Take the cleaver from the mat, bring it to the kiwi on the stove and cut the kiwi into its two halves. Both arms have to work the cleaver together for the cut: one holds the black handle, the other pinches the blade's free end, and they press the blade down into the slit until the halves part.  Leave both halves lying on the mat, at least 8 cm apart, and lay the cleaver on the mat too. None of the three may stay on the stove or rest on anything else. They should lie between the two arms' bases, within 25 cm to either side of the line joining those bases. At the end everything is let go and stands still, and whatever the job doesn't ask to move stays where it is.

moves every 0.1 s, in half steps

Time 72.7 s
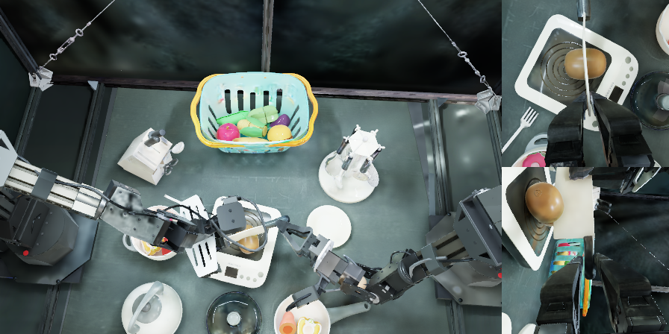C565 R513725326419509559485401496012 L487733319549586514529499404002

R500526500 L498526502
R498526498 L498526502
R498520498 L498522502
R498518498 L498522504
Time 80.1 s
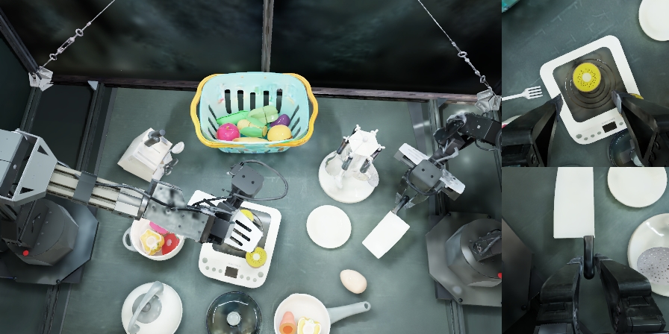C565 R584741339460581456426500567012 L492729328523591534583500444061

R498502504
R498502504
hold
hold
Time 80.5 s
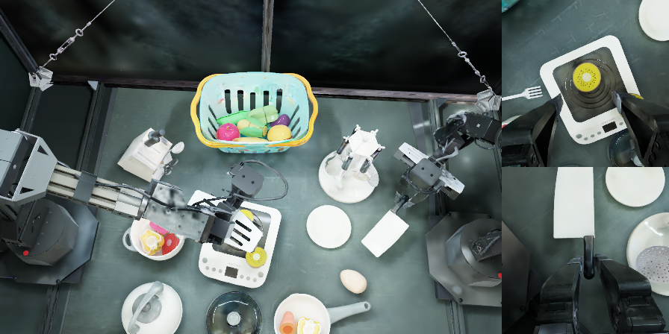C565 R584741340460580456426500568012 L492729328523591534583500444061

hold
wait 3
R500508500 L502508502
R500518500 L504514506
R500530498 L510532510
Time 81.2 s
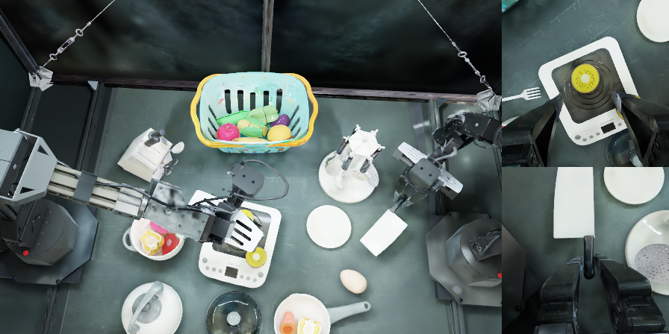C565 R583743341459580457426499568012 L493730328524591534583499444061

R500538494 L511544516
R502534490 L507544514
R503528488 L505540512
R503522488 L500538510
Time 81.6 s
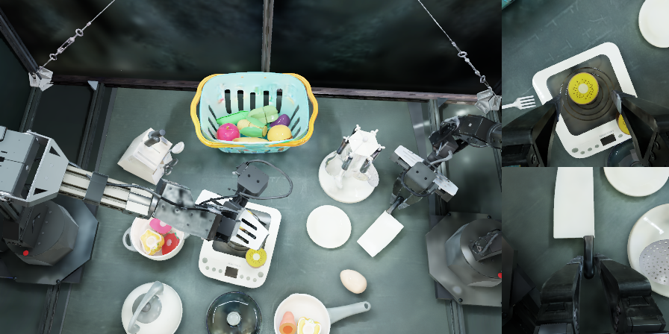C565 R583748341459581457426499568012 L495734330525591534583498444061

R503518488 L500536508
R503514488 L496534510
R503512488 L494532508
R503512488 L494532506
